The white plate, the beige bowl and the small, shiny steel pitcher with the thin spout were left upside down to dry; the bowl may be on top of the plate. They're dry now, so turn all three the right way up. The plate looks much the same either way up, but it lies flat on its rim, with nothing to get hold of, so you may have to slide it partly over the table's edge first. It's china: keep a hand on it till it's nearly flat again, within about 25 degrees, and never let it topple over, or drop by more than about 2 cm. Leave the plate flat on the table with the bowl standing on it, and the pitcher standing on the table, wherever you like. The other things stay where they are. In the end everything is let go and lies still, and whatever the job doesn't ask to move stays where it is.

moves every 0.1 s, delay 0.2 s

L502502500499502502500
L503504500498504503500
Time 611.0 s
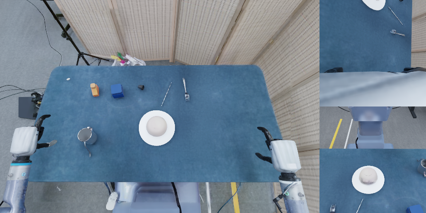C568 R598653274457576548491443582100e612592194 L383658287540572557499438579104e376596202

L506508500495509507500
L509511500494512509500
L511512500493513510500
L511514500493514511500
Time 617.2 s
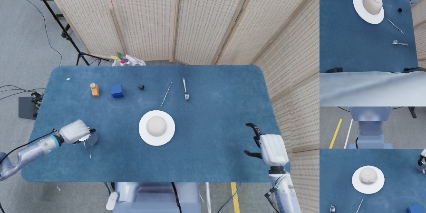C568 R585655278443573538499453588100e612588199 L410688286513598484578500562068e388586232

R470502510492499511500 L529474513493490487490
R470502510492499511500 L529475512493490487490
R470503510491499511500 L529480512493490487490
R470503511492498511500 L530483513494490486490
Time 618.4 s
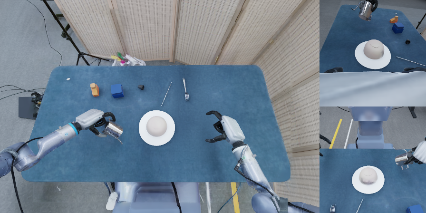C568 R550658290414550513508488599100e606585217 L441674294569565470541498591068e393578238

R469502510492498511500 L531487510493489486490
R469503510492499511500 L531488510492489486490
R468503510492499511500 L531487510492489486490
R468503509491498511500 L531487510492489485490
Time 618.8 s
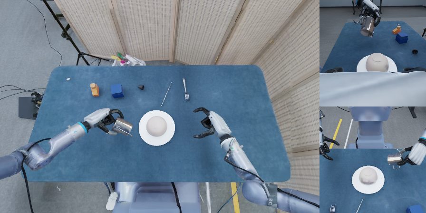C568 R537660294407536507508501600100e603586224 L452671296584548475527504596068e395579240

R468503509491498511500 L530487510492489485490
R468503509492499510500 L530488510492489486490
R469503509492499510500 L529487510492489486490
R472502508493499510500 L526488509493491487490
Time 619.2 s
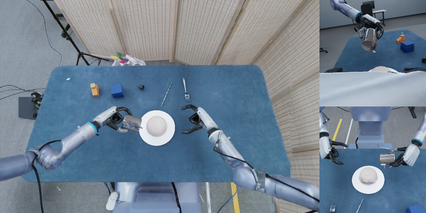C568 R523661298402520501505516599100e598589231 L465668299595526485512515598068e397582242

R480501505495499507500 L519490508496493491490
R484501504496499505500 L516491507497494493490
R486501505496499505500 L515490507497494492490
R486501504497499505500 L514490507498495493490
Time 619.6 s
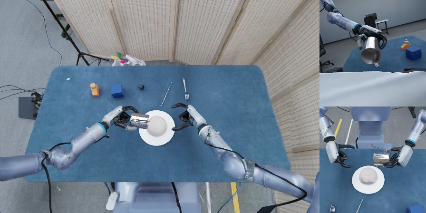C568 R515662301401510499502523597100e594592235 L472667300599514492504523597068e399584244

R488501502497499503500 L511491507498496494490
R491501502498500503500 L509492507499497495490
R494500502 L507493506500497497490
R494501501498500502500 L506493505500497497490
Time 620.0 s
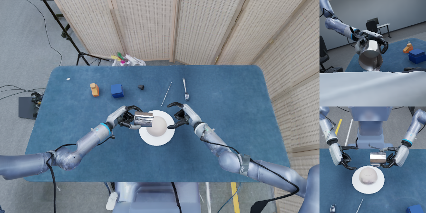C568 R510663302400505498500528596100e592593237 L476666301600506497501528596068e401585245

R493500502498499502500 L507492506499497496490
R492500502498499502500 L507492506499497496490
R494500502499500502500 L507492506500497496490
R496500501 L505493505501498497490
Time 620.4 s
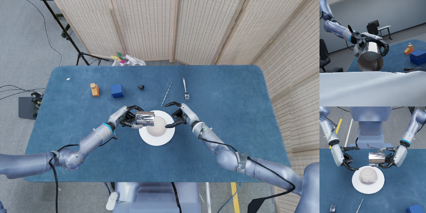C568 R508663303400502498499530595100e591594238 L478665302600503500499530595068e402586246

L503494505
L502494505
L501493505
L501493505
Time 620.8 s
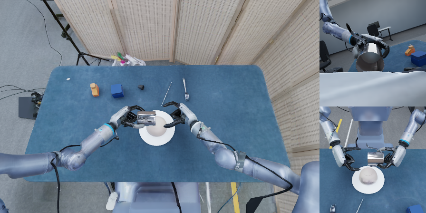C568 R507663303400500498498531595100e590595239 L480665302600501502498532595068e402586246

L501493505
L500496503
L500497502
L500498501
